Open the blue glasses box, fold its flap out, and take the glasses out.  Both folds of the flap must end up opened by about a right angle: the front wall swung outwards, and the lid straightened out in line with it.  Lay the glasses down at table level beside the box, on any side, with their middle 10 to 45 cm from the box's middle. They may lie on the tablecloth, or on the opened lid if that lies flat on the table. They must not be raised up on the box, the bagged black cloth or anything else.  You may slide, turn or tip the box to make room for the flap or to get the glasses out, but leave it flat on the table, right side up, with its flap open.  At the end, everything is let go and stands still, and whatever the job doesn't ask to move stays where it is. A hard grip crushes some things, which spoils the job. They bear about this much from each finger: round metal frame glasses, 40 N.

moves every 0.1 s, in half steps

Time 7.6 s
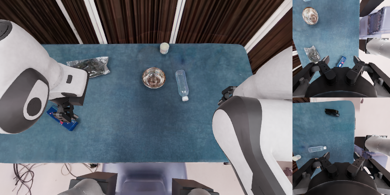C569 R562630281502600499497499400085e555547163 L440630292501600499494500400085e431545175

L495508505500496500500e501496506
L479528519500484498500e507488525
L453560538500468498500e513476556
L427590551498454498500e515468587
L410612551498444498500e510468606
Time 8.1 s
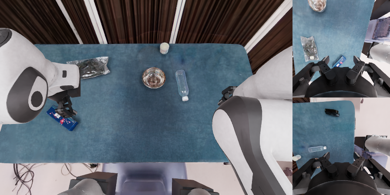C569 R562630281502600499497499400085e555547163 L429643299503600499521499402085e432542186

L396624541500438500500e500474617
L384632521500434500500e492482620
L381634500500432502500e480492620
L385628485500434502500e470500615
L397616470499442504500e464508604
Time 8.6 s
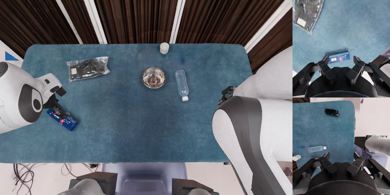C569 R562630281502600499497499400085e555547163 L400676300502600500574498432085e429538215

L414598462499452504500e464512586
L438570465499464504500e470512561
L466540479500478502500e481508536
L489514492500492502500e494504513
hold
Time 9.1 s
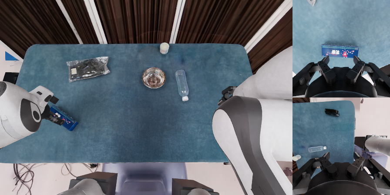C569 R562630281502600499497499400085e555547163 L389689294500600500587500451085e423541227

hold
hold
hold
L510520519500508500500
L517540539500516500500
L518546547500510500500
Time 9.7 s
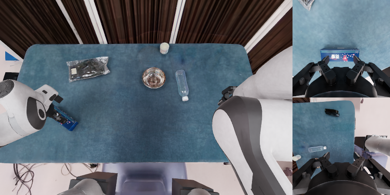C569 R562630281502600499497499400085e555547163 L391694298500600500584500445085e423542232

L513536538
L505514521
L505510511
L503512506
L501512504
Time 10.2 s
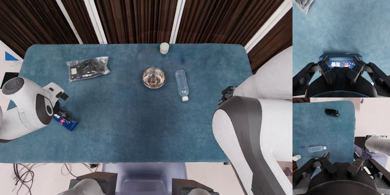C569 R562630281502600499497499400085e555547163 L393698302500600500584500445085e421545240

L501508504
L500508502
L499508504
L501510504
L505508511
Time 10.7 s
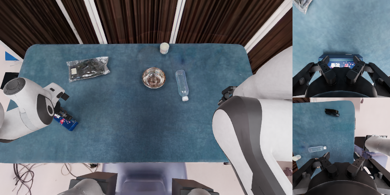C569 R562630281502600499497499400085e555547163 L393699302500600500584500445085e421545241

L508508515
L511508522
L513510526
L513512524
L511514520
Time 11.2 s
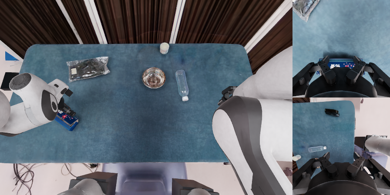C569 R562630281502600499497499400085e555547163 L396699308500600500584501445085e422546243

L505502511
L501488504
L497456494
L493432489
L479444463
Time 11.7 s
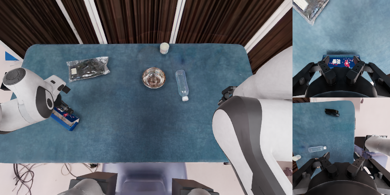C569 R562630281502600499497499400085e555547163 L396690307500600501584500445085e424543237

L465474445
L470502454
L471510460
L473512458
L472514456
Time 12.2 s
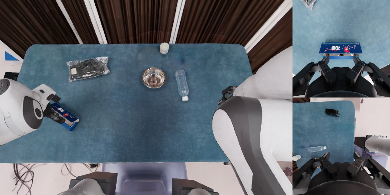C569 R562630281502600499497499400085e555547163 L388691295500600500584500446085e423541230

L485526480
L502538502
L520538531
L529524552
L526502548
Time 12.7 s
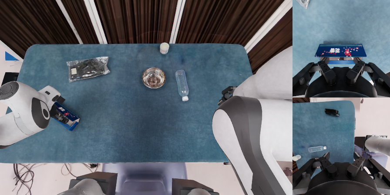C569 R562630281502600499497499400085e555547163 L391697300499600500583501445085e422544238

L525504540
L523510541
L528508548
L534518549
L524528544
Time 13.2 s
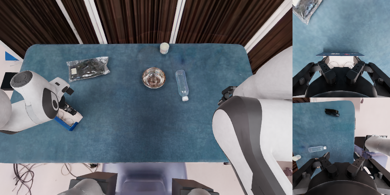C569 R562630281502600499497499400085e555547163 L398699309500600500584500445085e423547244

L524540544
L523548537
L508538515
L499526508
L498508502
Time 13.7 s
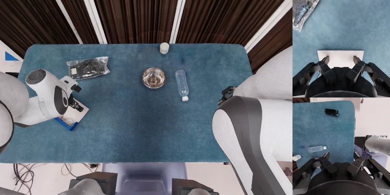C569 R562630281502600499497499400085e555547163 L401707315500600500584500445085e422552253

L496502499
L480472487500500498473
L463444477500500498473
L452440467500500500477
L456462468498500500486
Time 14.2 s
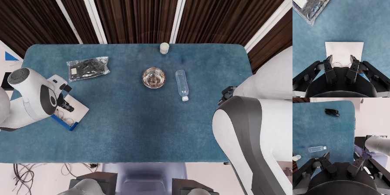C569 R562630281502600499497499400085e555547163 L394697311500600500584500446060e422547244

L469490476498502500495
L476492485
L480490487
L484492484
L484496486
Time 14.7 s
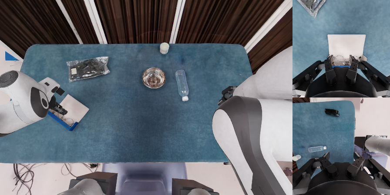C569 R562630281502600499497499400085e555547163 L388695307500600500584500445058e421545241

L485496488
L489496490
L489498488
L489498488
L489498490
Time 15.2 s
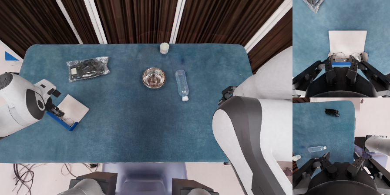C569 R562630281502600499497499400085e555547163 L385695304500600500584500445058e420545240

L495498495
hold
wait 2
L494518497
L489536494500504500500
L489546494
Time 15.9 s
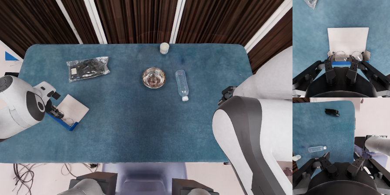C569 R562630281502600499497499400085e555547163 L384699302500600499583500444058e419546241

L492540497
L500520502
L500512502
L500508502
L499508504
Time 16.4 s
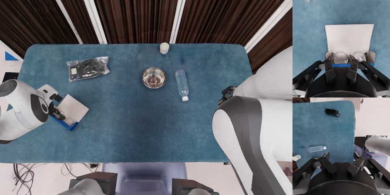C569 R562630281502600499497499400085e555547163 L383703302500600500582500443058e417548246

L497506504500500500485
L498504502500500500485
L500504502500500500489
L500504502500500500492
L503502506500500500492
L506500513500500500492
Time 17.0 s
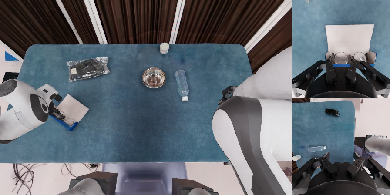C569 R562630281502600499497499400085e555547163 L383703303500600500582500443051e417548246

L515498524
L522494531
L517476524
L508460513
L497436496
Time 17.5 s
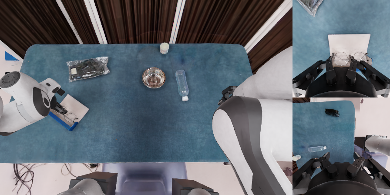C569 R562630281502600499497499400085e555547163 L387698308500600500582500443051e419547245

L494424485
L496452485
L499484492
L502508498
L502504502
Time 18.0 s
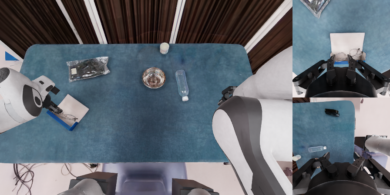C569 R562630281502600499497499400085e555547163 L386690306500600500582500443043e421544237

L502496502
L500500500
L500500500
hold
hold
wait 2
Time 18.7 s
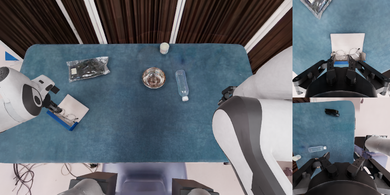C569 R562630281502600499497499400085e555547163 L386690307500600500582500443043e422543236

L524506489502494502515
L541512479503488504515
L550512476503488504511
L535510480503490504500
L520508489502494502500
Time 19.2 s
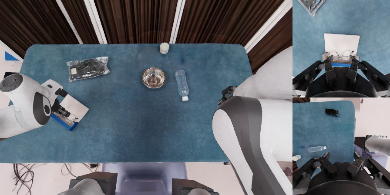C569 R562630281502600499497499400085e555547163 L394693303497600501587503451058e424543235

L519510490502496502500
L519510490502496502500
L515508494502496502500
L511506493502496502500
L509506493
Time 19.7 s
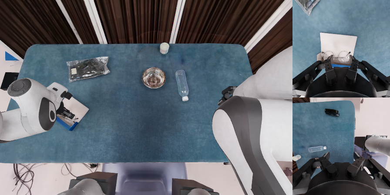C569 R562630281502600499497499400085e555547163 L398695301496600502589505454058e424543235

L511506493500496500500
L511508493
L506504499
hold
hold
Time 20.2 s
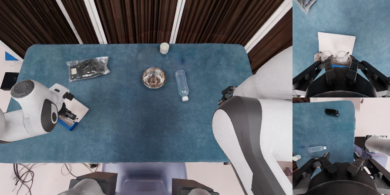C569 R562630281502600499497499400085e555547163 L400695300496600502589504455058e424543236

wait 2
L500514498
L499526496
L497528496
L496520497
L496512499
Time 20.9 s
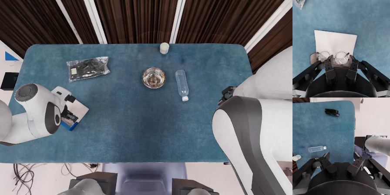C569 R562630281502600499497499400085e555547163 L399700299496600502589504455058e424545240

L498514500
L498516500
L498512500
L498510500
L498510502
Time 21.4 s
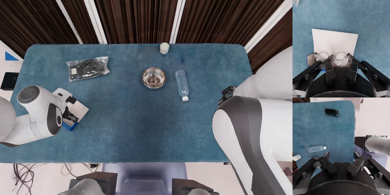C569 R562630281502600499497499400085e555547163 L399703298496600502589504455058e423546243

L500508502
L498504502
L498500502502500502485
L498500500502500502485
L500500500500500500489
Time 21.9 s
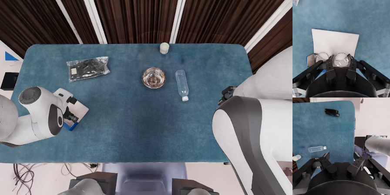C569 R562630281502600499497499400085e555547163 L399704299495600503589506455050e423547245

L500500498498500500493
L500500498498500500493
L500500498500500500493
hold
hold
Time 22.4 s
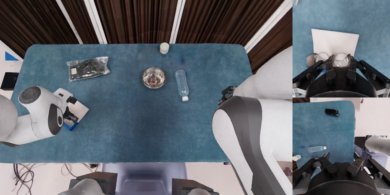C569 R562630281502600499497499400085e555547163 L399704299495600502589505455050e423547245

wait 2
L503498504
L507494511
L522484531
L534476551
L540474566
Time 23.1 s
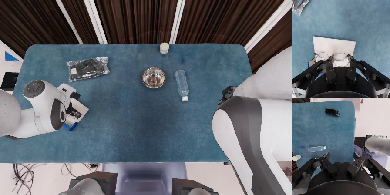C569 R562630281502600499497499400085e555547163 L404701305496600502589505455050e425546244

L536482563
L531488557
L534496559
L536500563
L534502561
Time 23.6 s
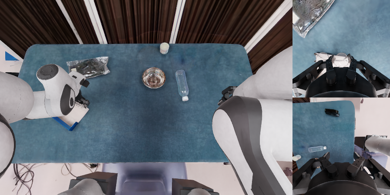C569 R562630281502600499497499400085e555547163 L413700319496600502589505455050e428548249

L529510554
L526516550
L521520539
L514520528
L504512513
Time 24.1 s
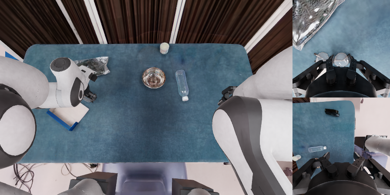C569 R562630281502600499497499400085e555547163 L419704327496600501589505455050e430553256

L499504508
L499500506502500500514
L499500506502500500510
L499498506502500500509
L499498506
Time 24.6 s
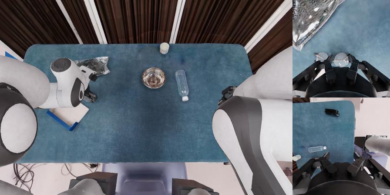C569 R562630281502600499497499400085e555547163 L419705328496600502589505455060e430553256

L499478506
L499460506
L493424491497500496517
L489402478493500491517
L477392463497500492521
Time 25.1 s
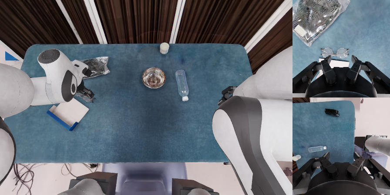C569 R562630281502600499497499400085e555547163 L417689326499600500590501456076e430547245

L470396454501500496513
L482444465500500500505
L493482489
L503508508
L503508506
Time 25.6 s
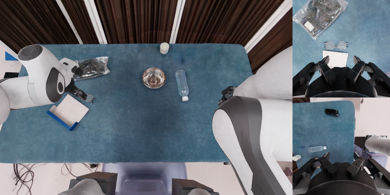C569 R562630281502600499497499400085e555547163 L414680320500600500590500456085e429542233

L499496504
L500496500
hold
hold
hold
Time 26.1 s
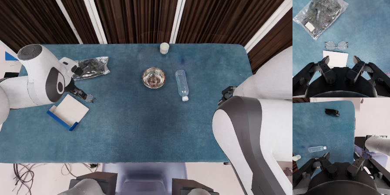C569 R562630281502600499497499400085e555547163 L414679320500600500590500456085e429541232

hold
hold
hold
hold
hold
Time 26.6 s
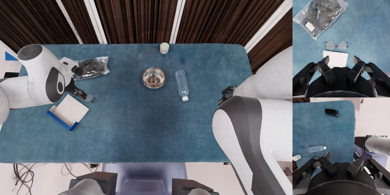C569 R562630281502600499497499400085e555547163 L414679320500600500590500456085e429541232

hold
hold
hold
hold
hold
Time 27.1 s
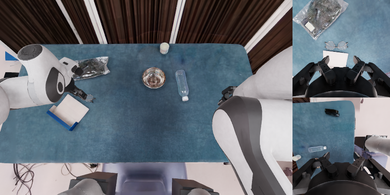C569 R562630281502600499497499400085e555547163 L414679320500600500590500456085e429541232

done
